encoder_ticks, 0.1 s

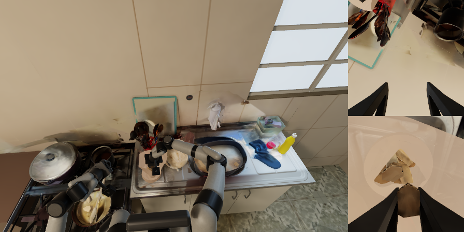R joints -69 22 -70 -87 -27 -43 -60, 403 74 252, -4 26 -97, -14 96 26, 22. L joints 40 66 120 -142 27 -41 -89, 284 262 508, 78 -2 -63, -31 86 -41, 47. Camera -129 -46 1221, 70 -4 -71, -8 -100 -2
1261,2299,1254,1062,1736,1561,1362,22,2506,2803,3411,430,2351,1578,1038,47

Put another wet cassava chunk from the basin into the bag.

1270,2290,1253,1072,1725,1563,1362,0,2506,2803,3411,430,2351,1578,1038,48
